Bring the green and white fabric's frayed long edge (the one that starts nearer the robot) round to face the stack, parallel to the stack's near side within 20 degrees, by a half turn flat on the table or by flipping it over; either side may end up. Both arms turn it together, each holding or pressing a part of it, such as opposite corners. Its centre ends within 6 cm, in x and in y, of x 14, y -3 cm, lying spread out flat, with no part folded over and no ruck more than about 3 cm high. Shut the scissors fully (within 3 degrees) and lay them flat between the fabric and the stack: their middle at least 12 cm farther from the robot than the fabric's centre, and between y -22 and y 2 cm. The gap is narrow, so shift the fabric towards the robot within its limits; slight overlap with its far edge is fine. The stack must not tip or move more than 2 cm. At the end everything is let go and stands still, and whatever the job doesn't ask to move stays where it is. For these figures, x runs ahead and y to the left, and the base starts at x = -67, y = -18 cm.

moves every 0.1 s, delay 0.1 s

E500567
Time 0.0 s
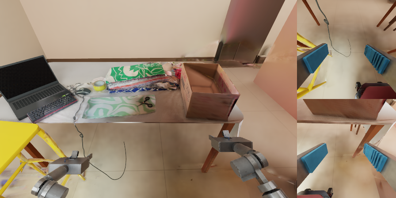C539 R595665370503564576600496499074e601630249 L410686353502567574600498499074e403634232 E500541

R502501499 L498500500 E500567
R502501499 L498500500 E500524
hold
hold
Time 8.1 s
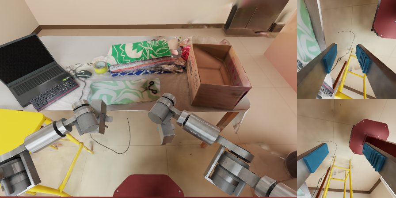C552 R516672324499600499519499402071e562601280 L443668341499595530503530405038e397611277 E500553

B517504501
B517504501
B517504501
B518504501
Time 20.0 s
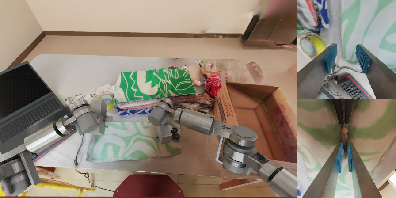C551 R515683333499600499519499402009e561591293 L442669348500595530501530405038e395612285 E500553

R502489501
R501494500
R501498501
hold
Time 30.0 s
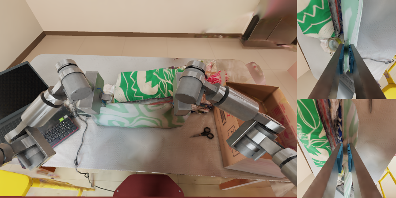C551 R529632351500596530498530405009e579589300 L447633354501595531496531405008e406599298 E500553

R499521484497501500492 L499520485497500500492
R499529476496500500492 L499529476496500500492
R500529472496500500492 L499530472495500500492
R500530469496500500492 L499531469495500500492
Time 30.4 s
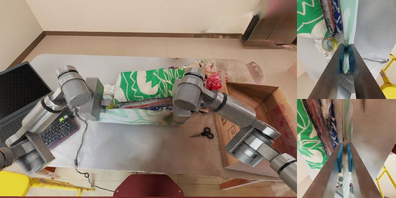C551 R529639343500597525497525403009e578593297 L446640347501597526496526403008e405603295 E500553

R500530468495500500492e501525480 L499530468495500500492
R500530468495500500492e501523480 L499530467495500500492
R499530468495500500492 L499530468495500500492
R500530468495500500492 L500531468495500500492
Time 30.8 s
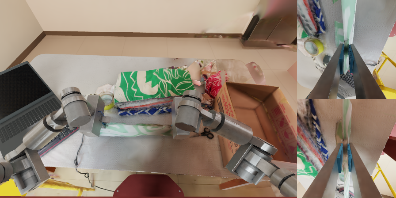C551 R528653329500598518497518402009e579603289 L446653333501598519496519402008e403612286 E500553

R500530468495500500492 L500530468495500500492e500519472
R500530468495500500492 L499530468495500500492e501518471
R500530469495500500492 L499531468495500500492
R500530469495500500492 L499531468495500501492
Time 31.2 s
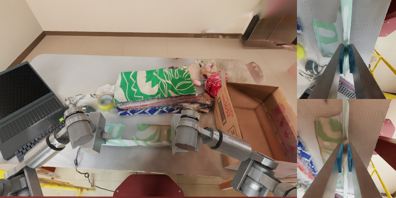C551 R528666315500599510497510401009e581611280 L445666319501599511496511401008e401619274 E500553

R499530469495500500492 L499531468494499501492
R499530469495500500492 L500530469494500500493
R500529470495500500492 L500529470495500500493e501511470
R500523477496500500492 L499523477497500500493e504509472
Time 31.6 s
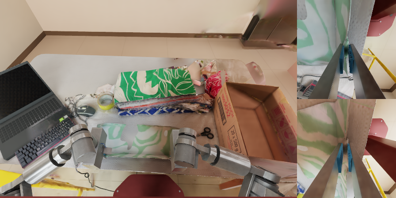C551 R527679302499600503496503400009e583616272 L445680305500600503496503400008e399623265 E500553

R499518483 L500518482
R500512489 L499512488499499500493
R500507494499500500492 L499507493
R500503498 L500504496
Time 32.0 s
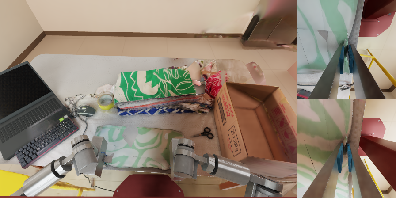C551 R527686296499600500496500400009e584619267 L445686300500600502496502400008e400626257 E500553

Le504501496
Le504501496
hold
hold
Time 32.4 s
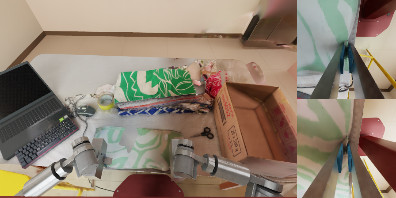C551 R527686296499600500496500400009e584619267 L445687298500600501497501400007e400626255 E500553

hold
R500500500500499500518 L500499500500500500519
R500500500500499500518 L500499501500500500519
R500499500500500500506 L500500500500500500507
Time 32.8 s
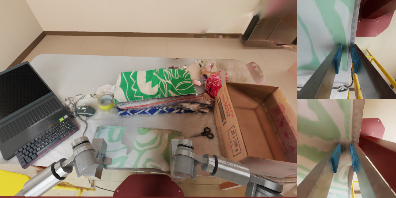C551 R527686296499600500497500400022e584619267 L445687298500600501497501400022e400626255 E500553

hold
hold
hold
R500492500 L500492501
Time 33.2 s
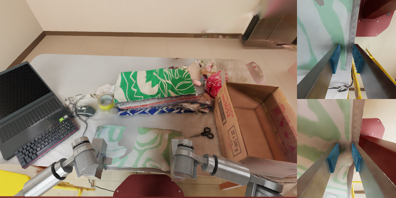C551 R527686295499600500497500400026e584619267 L444687298500600501497501400025e400626255 E500553

R500484500 L500484500
R503472503 L501471500
R506462507 L501461501
R519474523500497500500 L501472502
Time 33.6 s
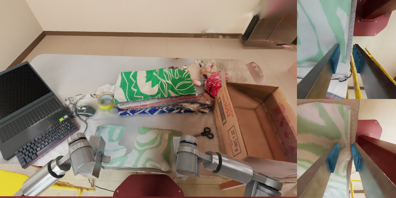C551 R529677296500600499497499400026e585618270 L444678298499600500497500400025e402626257 E500553

R531488537500494500500 L502485502e515500501
R536495541501494500500 L503492502e515501498
R536500542501494500500 L504496503
R536501542500495500500 L503497503
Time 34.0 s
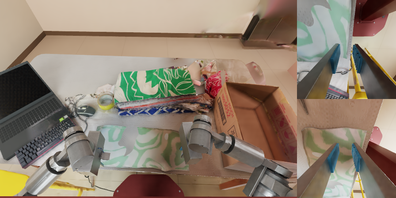C551 R541672310500600500507500400026e592613277 L446671299500600500496500400025e407626259 E500553

R536500542500495500500e516489512 L502497502
R534500540501494500505e513489511 L502497502
R532501537501495500505 L502498502
R524501528500497500500 L502498502e508500498
